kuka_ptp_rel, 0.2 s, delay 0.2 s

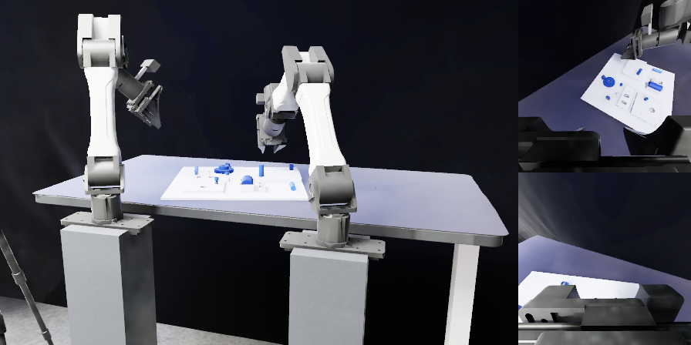R joints 27 128 94 6 3 2, 552 17 79, 81 35 -46, 39 -92 -1, 34. L joints 26 103 94 -61 46 63, 388 334 171, 52 -55 -65, -71 -70 2, 74. Camera -881 -338 343, 94 25 -22, 26 -97 0

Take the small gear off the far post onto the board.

R: PTP_REL {A1 1.91, A2 2.53, A3 4.27, A4 -2.00, A5 -0.69, A6 -0.26}
R: GRIP(34.5)
